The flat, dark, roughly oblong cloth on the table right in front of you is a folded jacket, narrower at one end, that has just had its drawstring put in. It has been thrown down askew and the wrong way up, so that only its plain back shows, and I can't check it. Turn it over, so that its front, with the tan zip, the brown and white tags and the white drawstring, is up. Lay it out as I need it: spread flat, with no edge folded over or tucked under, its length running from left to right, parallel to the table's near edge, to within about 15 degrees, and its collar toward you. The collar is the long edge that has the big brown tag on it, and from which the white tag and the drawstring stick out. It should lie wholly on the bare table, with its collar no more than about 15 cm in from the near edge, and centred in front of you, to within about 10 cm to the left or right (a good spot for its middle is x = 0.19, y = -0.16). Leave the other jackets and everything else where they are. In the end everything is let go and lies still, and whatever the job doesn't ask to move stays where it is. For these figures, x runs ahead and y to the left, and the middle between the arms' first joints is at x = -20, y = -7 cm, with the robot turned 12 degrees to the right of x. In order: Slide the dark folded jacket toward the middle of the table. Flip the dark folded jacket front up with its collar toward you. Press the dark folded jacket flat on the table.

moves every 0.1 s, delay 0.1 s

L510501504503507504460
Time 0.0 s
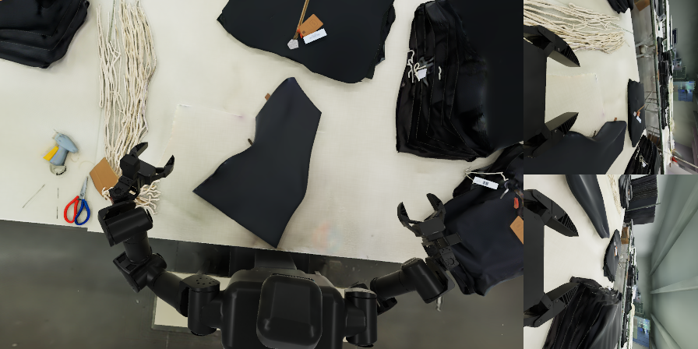C588 R631758243470525592595498531094e598787141 L418762284537558572588502453093e401765174

L520503508506513509460
L524508508506515511460
L524508507505516510465
L523507508505516510481
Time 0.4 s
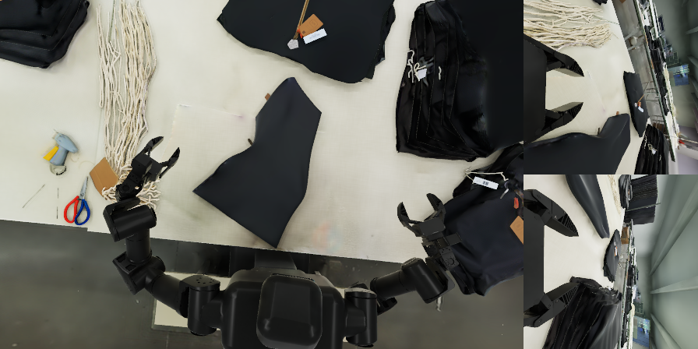C588 R631758243470525592595498531094e598787141 L427763287544557569575519436047e400764173

L523507509506515511490
L524508508506515511500
L524508508506516510500
L523508508506516510500
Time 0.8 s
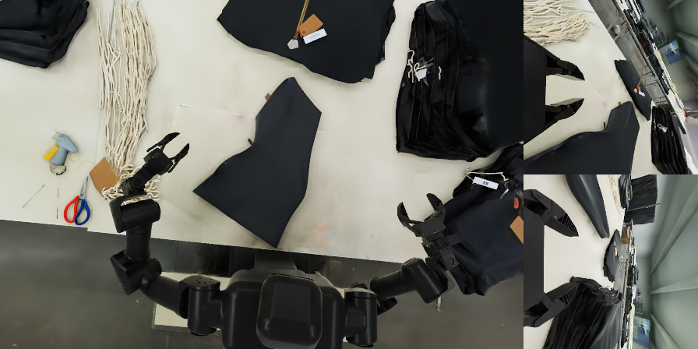C588 R631758243470525592595498531094e598787141 L436765290550557565558534426041e398761173

L523507509506515510500
L523506509506515510500
L523506509506516511500
L523506510506516511500
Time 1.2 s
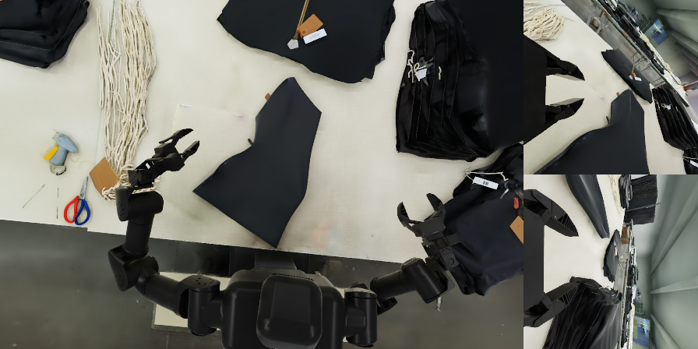C588 R631758243470525592595498531094e598787141 L445767294555559559534548419041e397758178

L523506510507515510500
L523506510507515510500
L523506509506516511500
L522505510506516511500
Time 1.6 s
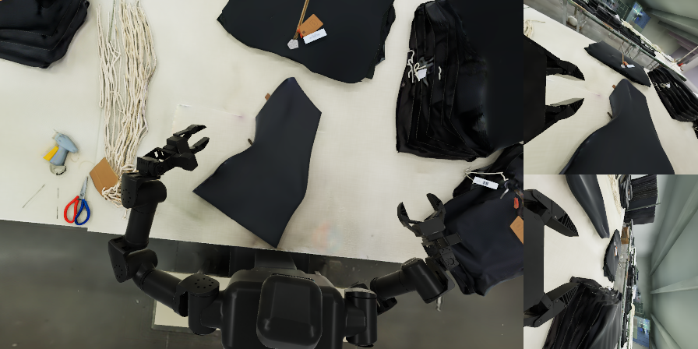C588 R631758243470525592595498531094e598787141 L454770297558563552507560420041e398755185

L523504511507515510500
L524505511507515510500
L524505511507516510500
L523505511507516510500
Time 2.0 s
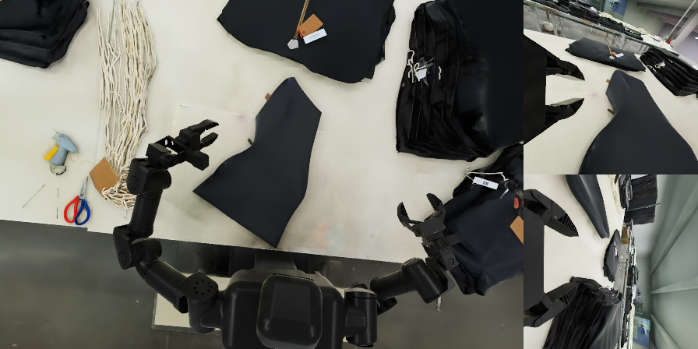C588 R631758243470525592595498531094e598787141 L464772301559567545480566428041e403754195

L522505511507515510500
L523505511507515510500
L523505512506515510500
L523506512506515510500
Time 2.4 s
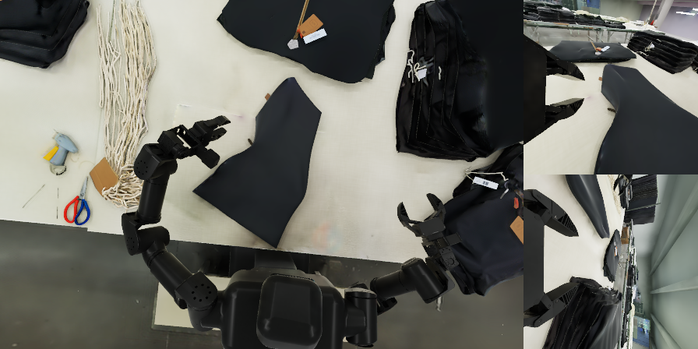C588 R631758243470525592595498531094e598787141 L472775305559571538455568442041e411753206

L522506512507515510500
L522506511507516510500
L522506512507516510500
L522506513507515510500
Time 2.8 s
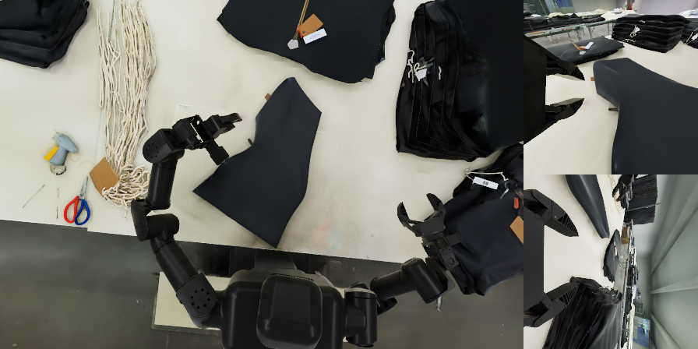C588 R631758243470525592595498531094e598787141 L481779309556576533434565462041e420748218

L521507512507515510500
L521507512507515510500
L520508512506515510500
L520508512506515510500
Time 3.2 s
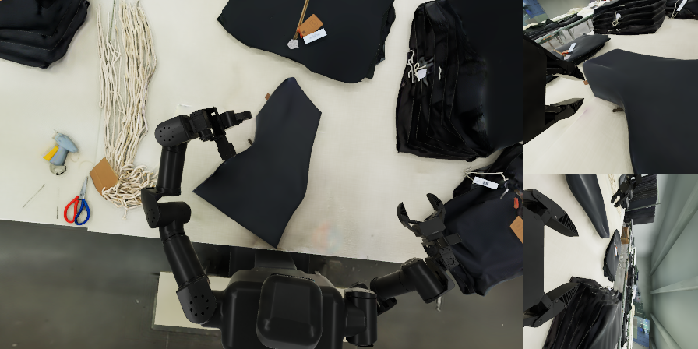C588 R631758243470525592595498531094e598787141 L490783313551581529419557485041e434738228

L519509513507515511500
L516508511507515511500
L512507509506514511500
L504503506504508507500
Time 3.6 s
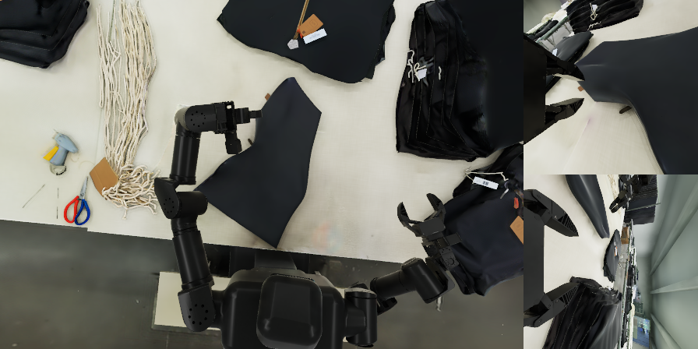C588 R631758243470525592595498531094e598787141 L498788318545585526411544510041e452722235

L502503505504509508500
L502507506505511508500
L505503505505509508500
L499504505504509508500
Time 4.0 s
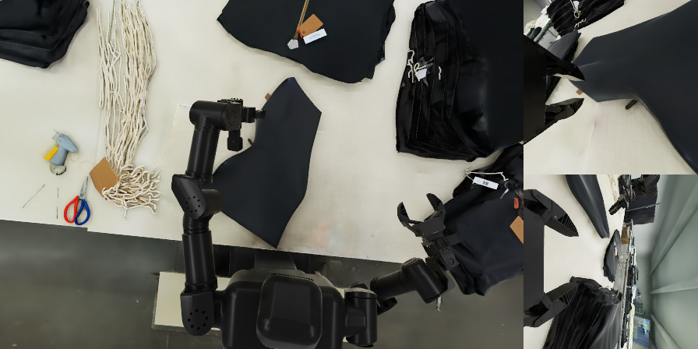C588 R631758243470525592595498531094e598787141 L499789320541587526410536523041e463717236

L500506504504510507500
L503504503504510507500
L501505503505512509500
L502504503506515511500
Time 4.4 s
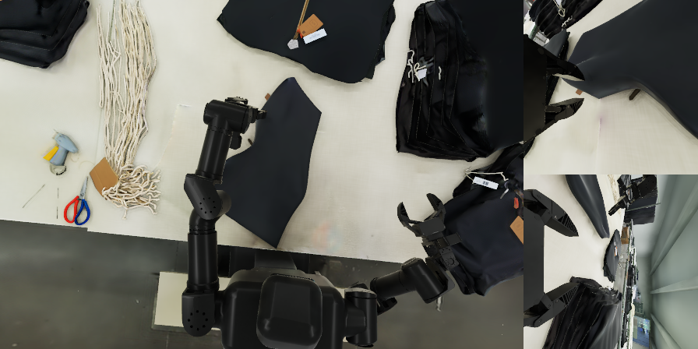C588 R631758243470525592595498531094e598787141 L499792321536590526411524538041e467716236

L504504502507516511500
L502503502507516511500e481499502
L500502501504510506500
L500500500502503502500
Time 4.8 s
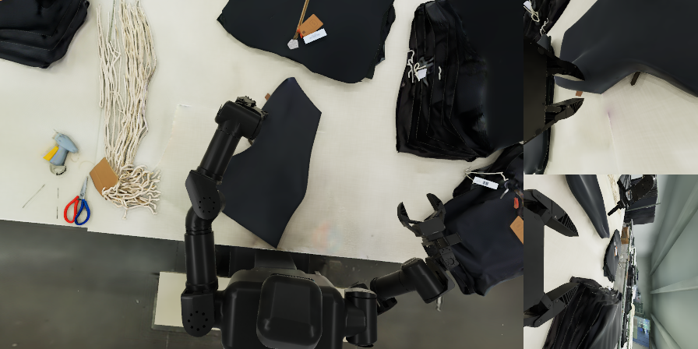C588 R631758243470525592595498531094e598787141 L500793322529592527418509557041e464717236

hold
hold
L502501499
hold
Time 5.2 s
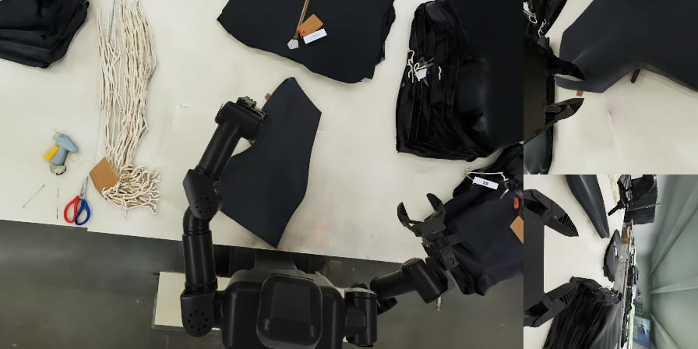C588 R631758243470525592595498531094e598787141 L500792322529591528418509556041e463717236

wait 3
L500503500
L500505500
L500505500
L500505500499500500500e507502500
